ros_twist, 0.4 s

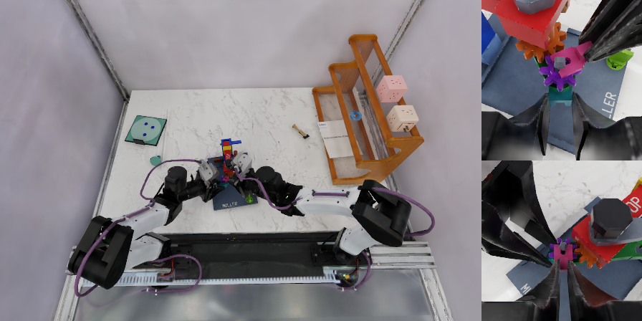R 231 66 130, 54 79 -30, 83 -56 0, 7. L 237 107 77, 46 -82 -34, -87 -50 3, 20. Camera -167 28 953, 50 0 -87, -1 -100 -1

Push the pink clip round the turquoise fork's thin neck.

right_twist: {linear: {x: 0.009, y: 0.015, z: 0.024}, angular: {x: 0.07, y: -0.05, z: 0.00}}
right_gripper: {position: 0.000}
left_twist: {linear: {x: -0.001, y: 0.000, z: -0.002}, angular: {x: 0.00, y: 0.01, z: 0.00}}
left_gripper: {position: 0.000}
